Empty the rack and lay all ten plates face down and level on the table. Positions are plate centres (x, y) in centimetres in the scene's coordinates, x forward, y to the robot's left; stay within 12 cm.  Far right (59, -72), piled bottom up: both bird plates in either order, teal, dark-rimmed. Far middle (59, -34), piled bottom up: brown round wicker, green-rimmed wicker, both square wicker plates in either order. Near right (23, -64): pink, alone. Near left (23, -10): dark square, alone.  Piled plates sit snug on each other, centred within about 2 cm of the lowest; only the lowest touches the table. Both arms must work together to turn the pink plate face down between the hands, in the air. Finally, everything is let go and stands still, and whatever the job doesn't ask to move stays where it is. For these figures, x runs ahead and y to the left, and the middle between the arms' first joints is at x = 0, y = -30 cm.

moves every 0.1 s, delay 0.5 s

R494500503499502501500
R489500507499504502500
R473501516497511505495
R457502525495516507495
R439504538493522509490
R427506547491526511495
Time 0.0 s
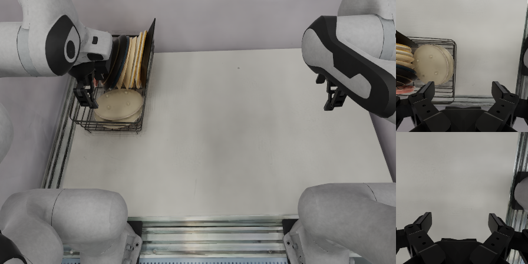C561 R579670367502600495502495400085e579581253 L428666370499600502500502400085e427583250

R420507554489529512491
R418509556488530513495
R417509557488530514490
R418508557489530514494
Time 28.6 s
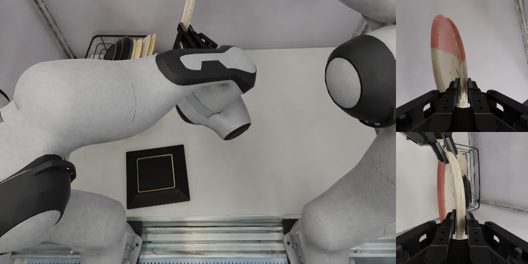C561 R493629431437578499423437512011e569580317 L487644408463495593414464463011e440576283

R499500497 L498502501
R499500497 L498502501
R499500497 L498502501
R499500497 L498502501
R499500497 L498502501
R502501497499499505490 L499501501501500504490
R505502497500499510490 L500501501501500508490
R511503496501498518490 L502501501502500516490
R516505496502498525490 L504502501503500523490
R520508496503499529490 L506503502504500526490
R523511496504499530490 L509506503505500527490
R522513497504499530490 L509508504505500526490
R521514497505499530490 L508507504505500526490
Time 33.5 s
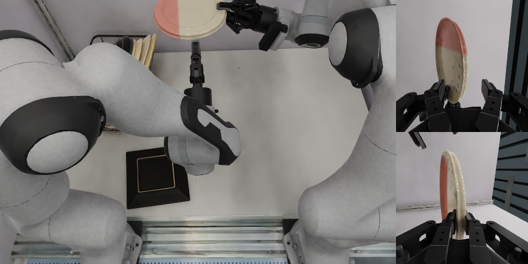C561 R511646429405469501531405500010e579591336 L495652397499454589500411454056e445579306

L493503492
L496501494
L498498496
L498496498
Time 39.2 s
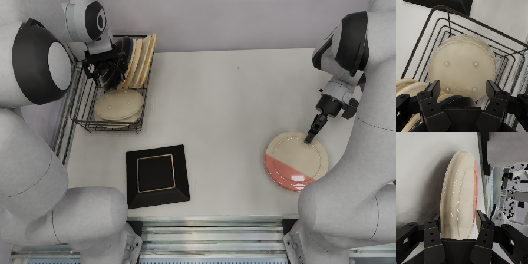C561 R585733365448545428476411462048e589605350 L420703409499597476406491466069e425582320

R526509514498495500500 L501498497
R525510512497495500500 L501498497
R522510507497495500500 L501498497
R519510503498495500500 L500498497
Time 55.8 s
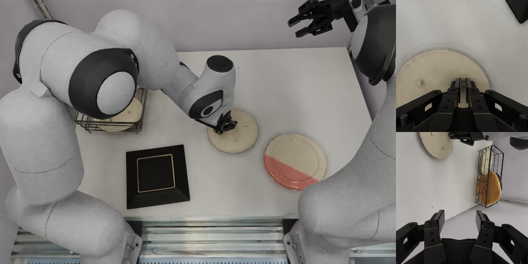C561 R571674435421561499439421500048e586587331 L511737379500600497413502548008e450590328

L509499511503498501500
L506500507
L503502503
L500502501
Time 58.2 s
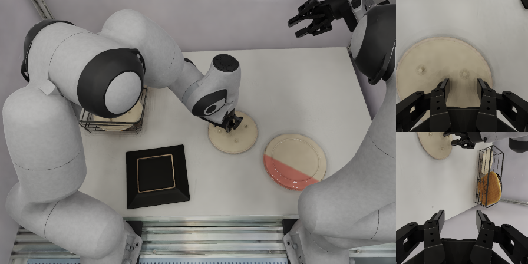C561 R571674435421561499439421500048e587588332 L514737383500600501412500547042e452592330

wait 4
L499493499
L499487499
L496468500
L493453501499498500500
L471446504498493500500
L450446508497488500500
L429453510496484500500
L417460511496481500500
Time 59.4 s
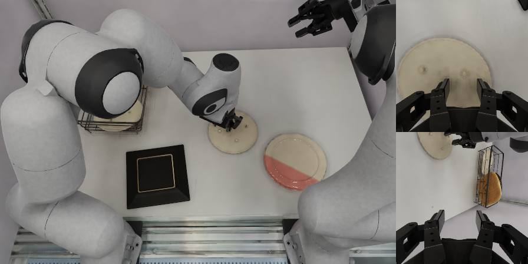C561 R571674435421561499439421500048e587588332 L514735383500600501412499547042e451591328

L414465511496480499500
L416467511496480499500
L419469512496480498507
L422470512496479498507
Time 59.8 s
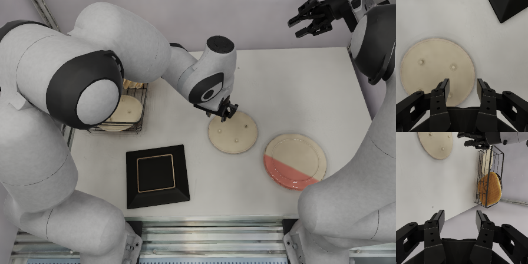C561 R571674435421561499439421500048e587588332 L506721386497600499408498539042e445585320

L423473513496479498511
L423476514496479497505
L423480515496479497511
L423483517496479497506
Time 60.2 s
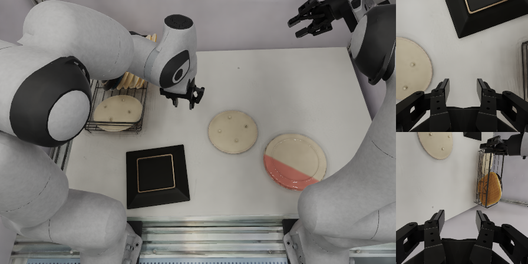C561 R571674435421561499439421500048e587588332 L475709391494600494401495514042e436578308

L427486520496479497513
L429488523497480497507
L448503520498485497511
L465518516498490498500
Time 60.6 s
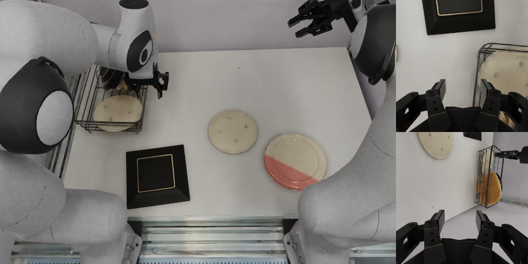C561 R571674435421561499439421500048e587588332 L451703394494599490400493494053e432577303

L486528512498495498500
L499531512498499498500
L504524514
L504517515
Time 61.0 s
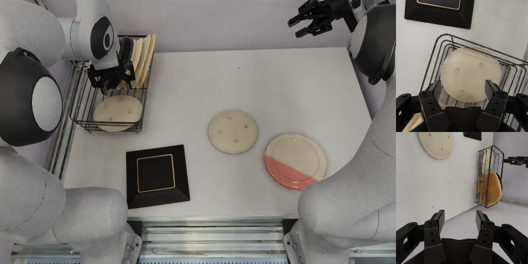C561 R571674435421561499439421500048e587588332 L425698397496599486405492471066e428576302

L504510516
L504506516
L504505516
L504505516
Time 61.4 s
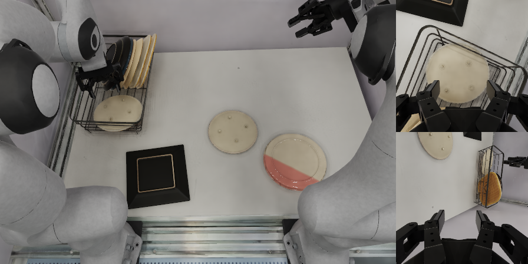C561 R571674435421561499439421500048e587588332 L418704396498598483407492465070e426577306

L504506514
L504506511
L504505507
L502502503
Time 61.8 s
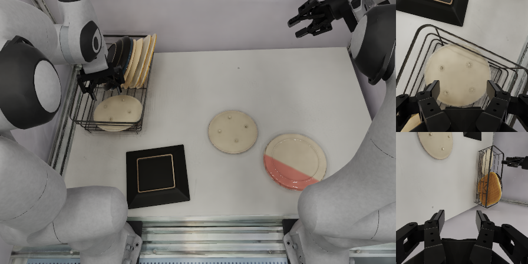C561 R571674435421561499439421500048e587588332 L418705397498598483407492465070e426578308

hold
L500498499
L500497498
L501497497
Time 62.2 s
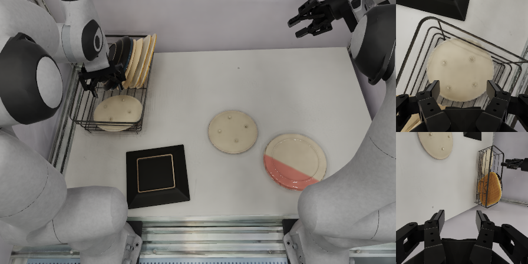C561 R571674435421561499439421500048e587588332 L419706400498599484406493465070e426578310

L501497497
L501497497
L500497497
L500497497
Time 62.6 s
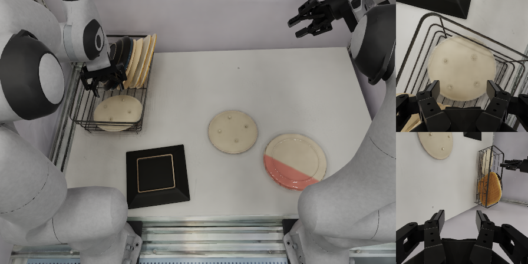C561 R571674435421561499439421500048e587588332 L419707401499599484407493465070e425579311

L500497497
L500497497
L500498497
L500499497
L500500496
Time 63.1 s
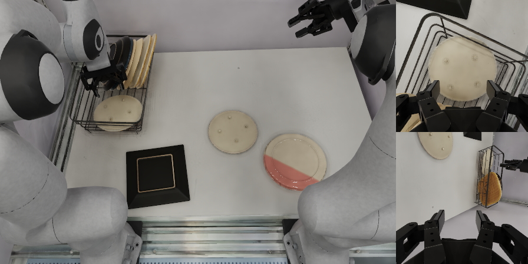C561 R571674435421561499439421500048e587588332 L419707401499599484407493465070e425579311

L500501496
L500501496
L500500498
hold
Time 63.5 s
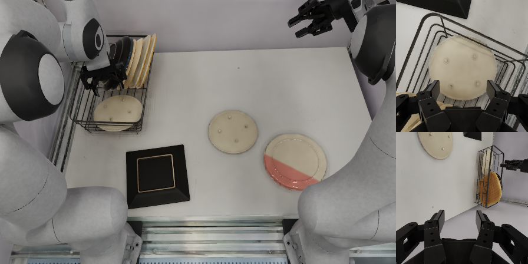C561 R571674435421561499439421500048e587588332 L419706401499599484406494465070e425579311

hold
hold
hold
hold
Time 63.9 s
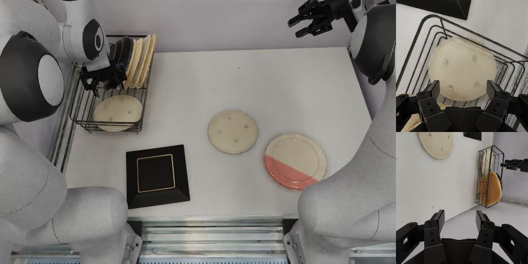C561 R571674435421561499439421500048e587588332 L419706400499599484406494465070e425578311

L498504496500499500494
L497508491500499500494
L493517481500498500479
L490525473500497501485
L489531471501496501476
L489534472501496501490
L492533480502497501487
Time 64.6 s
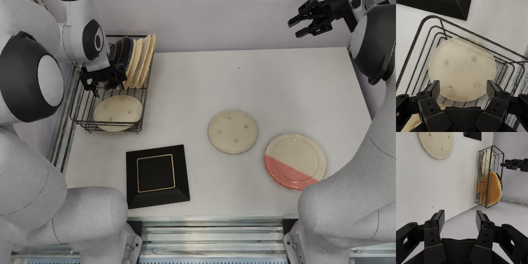C561 R571674435421561499439421500048e587588332 L419706400499599484407494465067e425578310

L494532488502498501500
L496527496
L497525501
L497523505
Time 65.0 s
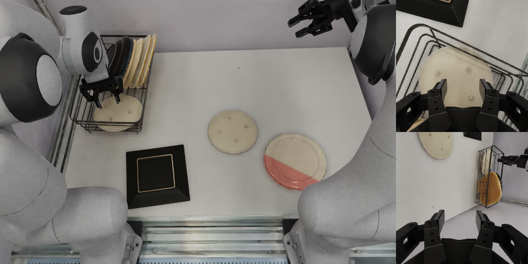C561 R571674435421561499439421500048e587588332 L417714391500598482407493463040e425578310

L497522506
L497520507
L497518507
L497515507
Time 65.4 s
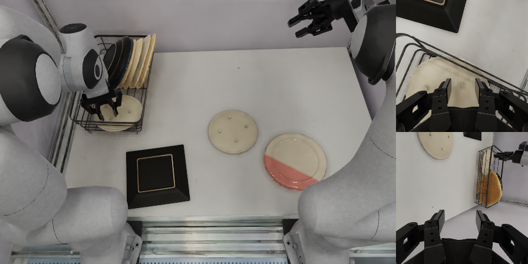C561 R571674435421561499439421500048e587588332 L416720386500598483408493462036e425578310

L497513507
L497513507501499501463
L497513507501499501463
L497513507501499501464
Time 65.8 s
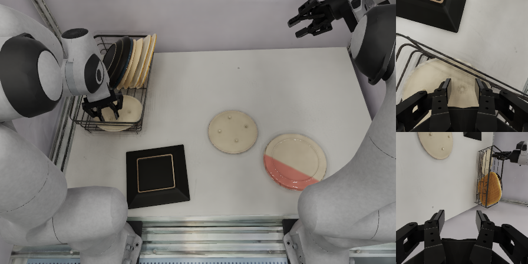C561 R571674435421561499439421500048e587588331 L416723386500598483408493462036e424579312

L499513507501500501479e498505515
L500513508501500501494
L500512508
L500512508
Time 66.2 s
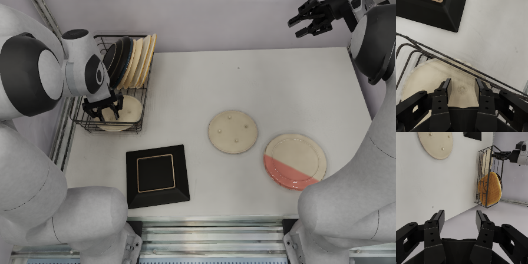C561 R571674435421561499439421500048e587588331 L416723385500598483408493461029e424579312

L500512508
L500512508
L499511506
L499511504
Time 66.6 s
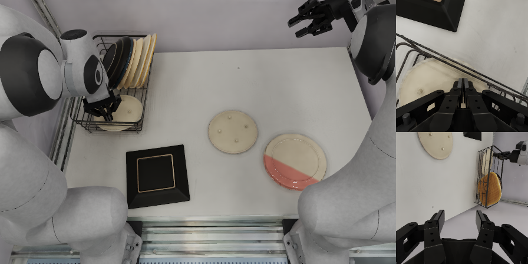C561 R571674435421561499439421500048e587588331 L415724385500599483408493461001e424579312

L499511503
L498510503
L498510502
L498510502
L498510502
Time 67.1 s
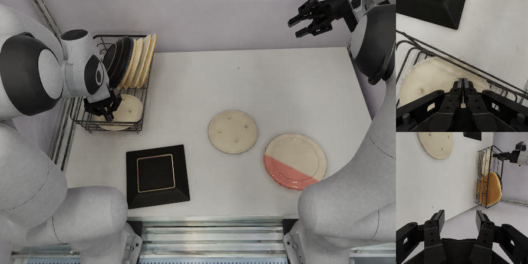C561 R571674435421561499439421500048e587588331 L416724386500599484408494461001e424579313

L498510502
L498510501
L498510501
L498510501
L498506502499499501539
L498502503499499501539
L499498503499499501539
L499494504499500501526
L499494504499500501514
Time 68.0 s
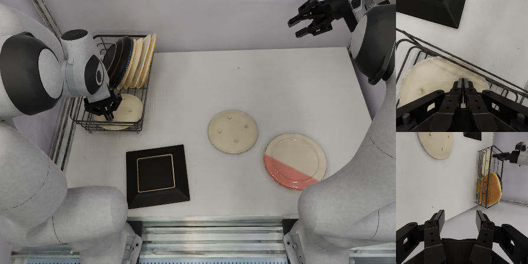C561 R571674435421561499439421500048e587588331 L416724387500599485408494461001e424579313

L499494504
L498494503
L498494503
L498494503
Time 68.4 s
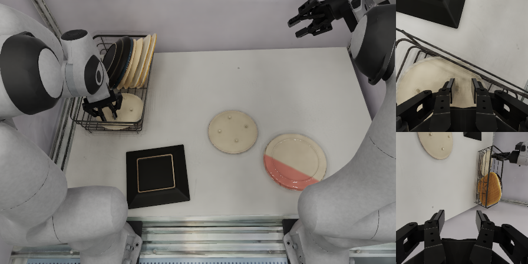C561 R571674435421561499439421500048e587588331 L416724387500599485408494461032e424579313

L498495502
L498496501
L498497500
L499499499
hold
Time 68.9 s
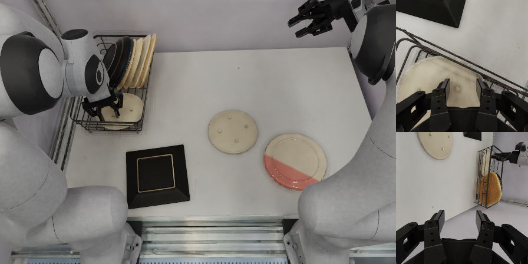C561 R571674435421561499439421500048e587588331 L416724387500599485408494461040e424579313

hold
hold
hold
hold
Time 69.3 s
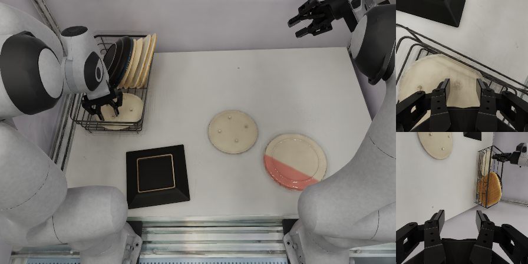C561 R571674435421561499439421500048e587588331 L416723388500599484408493461040e424579313

L501501501
L503502503
L503502504500501499500
L504504505
L505507507
L504507507
L503508506
L502509506
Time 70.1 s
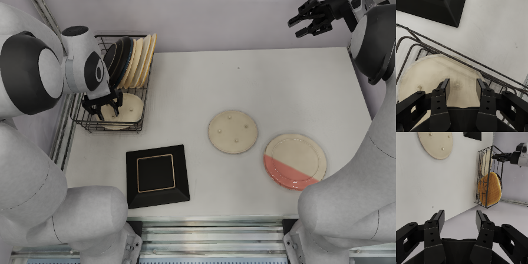C561 R571674435421561499439421500048e587588331 L416723388499599484408493461040e424579313

L502510505500501499496
L502511505
L502511505501501499494
L501511506
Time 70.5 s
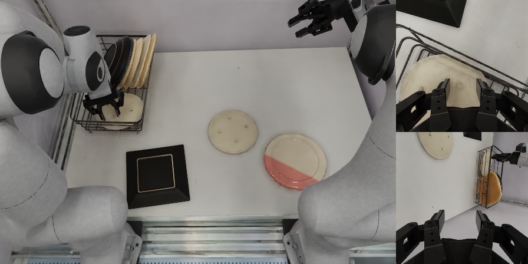C561 R571674435421561499439421500048e587588331 L417723388499599483408493462040e424580314

L501511506
L501511506
L501509506
L500500500500500500500
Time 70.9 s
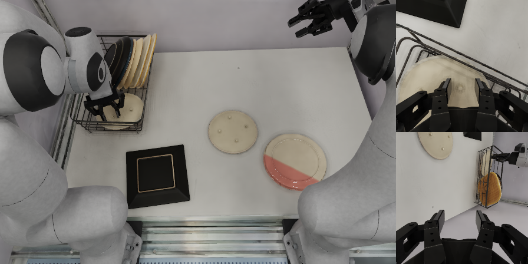C561 R571674435421561499439421500048e587588331 L417725388499598482408493462036e424580315

hold
hold
hold
hold
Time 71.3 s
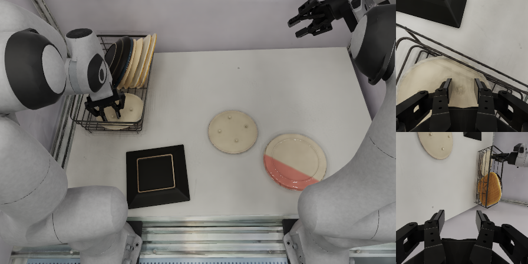C561 R571674435421561499439421500048e587588331 L417726388500598482408493462034e424580316

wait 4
L500498501
L501496502
L501496504
L501497506501500499500
L501498508
L502499509502501499500
L502502507
L502504506
L502506505
L502507505
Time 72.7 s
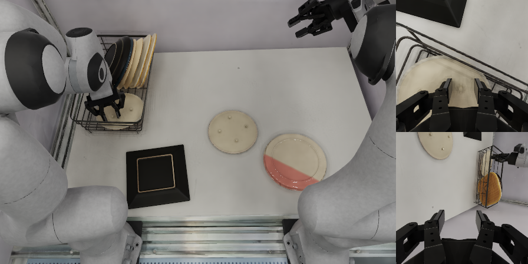C561 R571674435421561499439421500048e587588331 L417725389500598482408493462034e424580316

L502507505
L502506505
L502506506
L502505506
L502504506
L502503505
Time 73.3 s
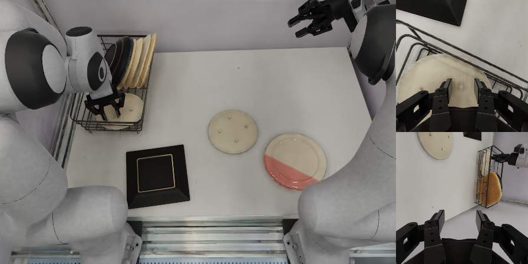C561 R571674435421561499439421500048e587588331 L417725389499598482408493462034e424581316

L501502503
L501502501
hold
hold
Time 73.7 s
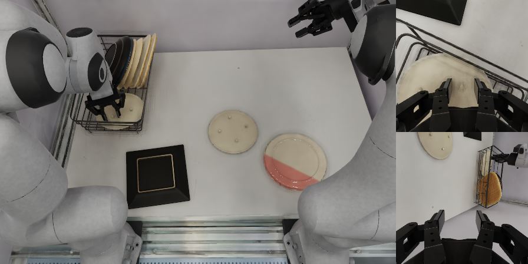C561 R571674435421561499439421500048e587588331 L417726390499598483408493462034e424581317

L501502499500499498466
L501502499500499499466
L500502499500500499466
L499502497499500500481
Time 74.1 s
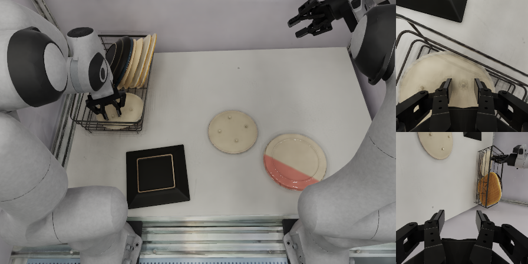C561 R571674435421561499439421500048e587588331 L417726391499599483407493463034e424581318

L500502496499500500493
L500502496499500500493
L500502496499500500493
L500502496
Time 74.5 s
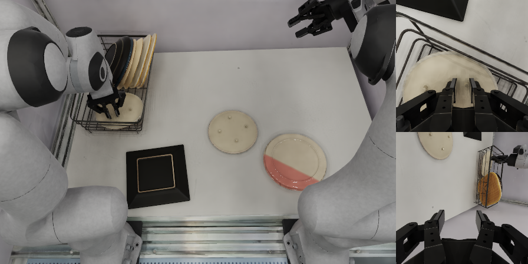C561 R571674435421561499439421500048e587588331 L417726391501599484407495463007e424581318

L500502496
L500502496
L500502496
L500502496
L500502496
L500502496
L500502496
L500502496
L500502496
L500502496
L500502496
L500501499
L500499502
L501495505496500500493
L501491508493500500493
L501485509488500501493
L501480509484500501493
L501476509482500502493
L500475509481499502493
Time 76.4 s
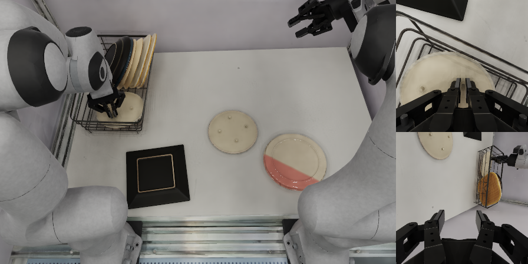C561 R571674435421561499439421500048e587588331 L417726392501599484407495463008e424581318

L499472507480499503493
L499470506479499504493
L498467502480499504493
L496465500482499505493
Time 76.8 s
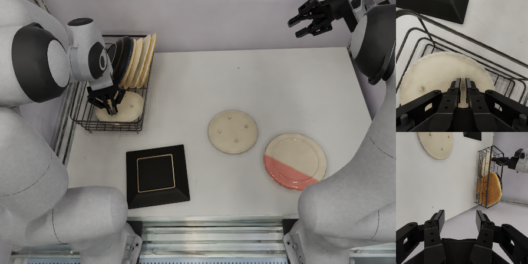C561 R571674435421561499439421500048e587588331 L418723394501596472407491464008e424583322

L493466490489499505493
L492467480495499505493
L491465470501499505493
L491461462505499505493
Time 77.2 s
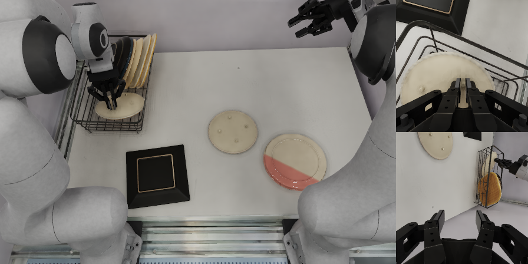C561 R571674435421561499439421500048e587588331 L419717395502589454406485468008e424586328

L490450454515498505493
L490442450524498504493
L502441449530500503493
L514443446531502501493
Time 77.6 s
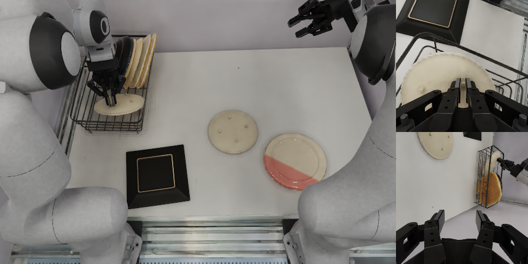C561 R571674435421561499439421500048e587588331 L419713394502585447406483469008e424587328

L543457450524506500493
L568472456517509500493
L586486466512512501493
L592495475509512501493
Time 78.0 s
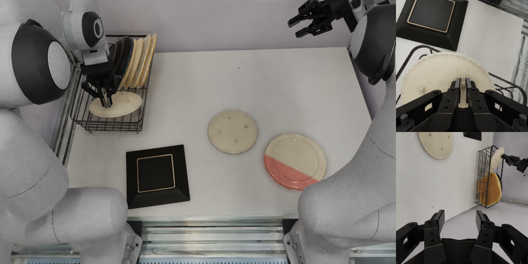C561 R571674435421561499439421500048e587588331 L418703387502592461407487466008e425580312

L589503490508512502493
L584508503507512501493
L574516523507511501493
L567524540506511501493
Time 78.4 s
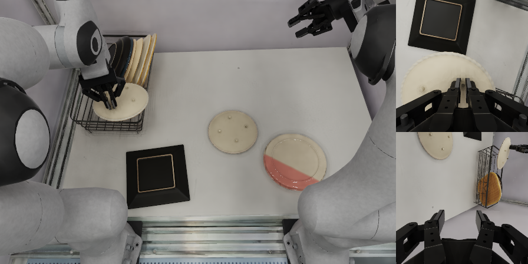C561 R571674435421561499439421500048e587588331 L431693378502598478404496471008e428575287

L558532559504511500493
L551538571504511501493
L545542579504511502493
L543542582504511502493
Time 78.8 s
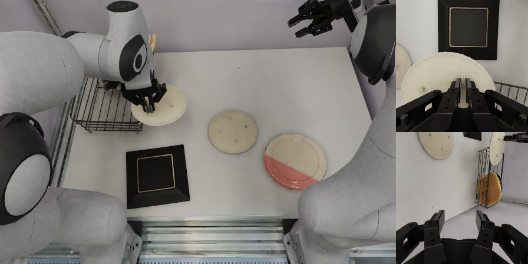C561 R571674435421561499439421500048e587588331 L460695376500599487401498487008e431575285

L544540583504511502493
L545536583505511501493
L540533576505510501493
L535532568505509501493
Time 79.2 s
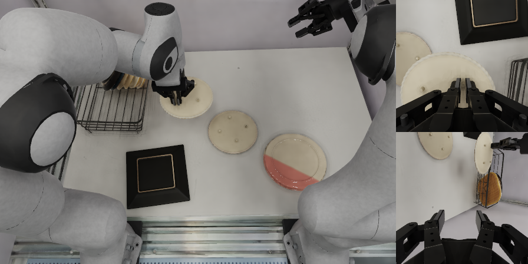C561 R571674435421561499439421500048e587588331 L478704390501600493400501501008e436578303

L522530550505507502493
L512528534504505502493
L503521521504503502493
L499513514504502502493
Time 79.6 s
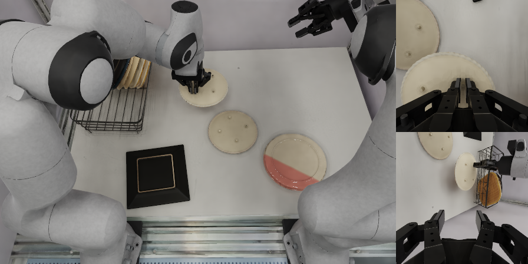C561 R571674435421561499439421500048e587588331 L491719412501600495401502513008e441589329

L497503511504502502493
L497497511504502503493
L498493510503502503493
L500500500500500500493
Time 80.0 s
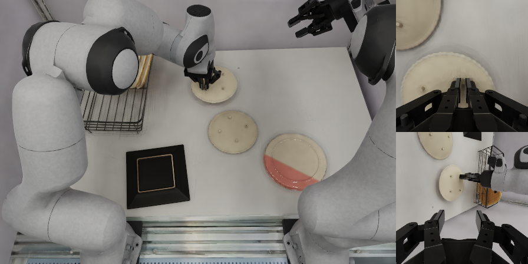C561 R571674435421561499439421500048e587588331 L499733424502600496402503519008e446601344

hold
L500499499
hold
hold
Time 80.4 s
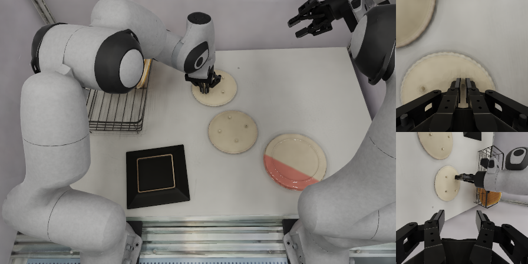C561 R571674435421561499439421500048e587588331 L499738424502600497402503519008e447605347

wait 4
L500499499500500500535
L500499499500500500535
L500499499500500500535
L500499499500500500523
L500497500500500500512
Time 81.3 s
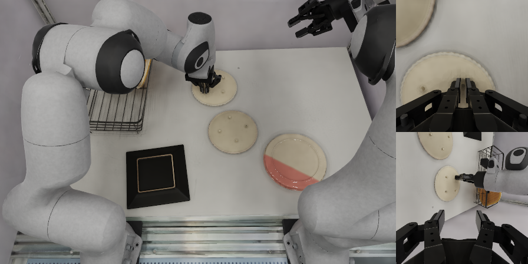C561 R571674435421561499439421500048e587588331 L499738425502600497402502520008e447605347

L501495501
L500495501
L500495501
L500495501
